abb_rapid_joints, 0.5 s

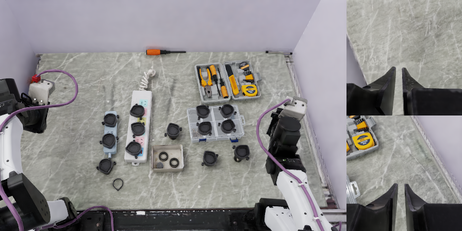R joints -5 51 21 11 18 1, 305 -380 164, 88 -37 -29, -37 -93 7, 10. L joints 22 76 64 -49 14 36, 287 402 167, 53 -4 -85, -26 -96 -12, 9. Camera -160 -4 976, 51 -2 -86, -1 -100 1
T_ROB_R: MoveAbsJ [-4.8,50.6,21.4,11.3,17.8,1.2], vmax, fine, tool0;
T_ROB_R: g_MoveTo 10.4;
T_ROB_L: MoveAbsJ [22.3,75.6,63.6,-49.1,13.6,35.6], vmax, fine, tool0;
T_ROB_L: g_MoveTo 9.3;

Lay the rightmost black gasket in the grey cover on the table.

Stop;
